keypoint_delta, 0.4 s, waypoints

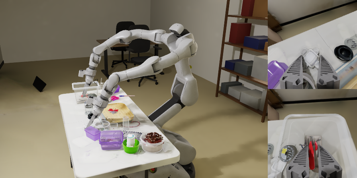R -437 788 2030, -33 94 -9, -27 0 96, 41. L -313 838 1559, -46 88 6, 14 0 99, 77. Camera 856, 0 34 94, 100 0 0

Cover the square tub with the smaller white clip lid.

R504465501502500496499500504 L506448500500500494502500505
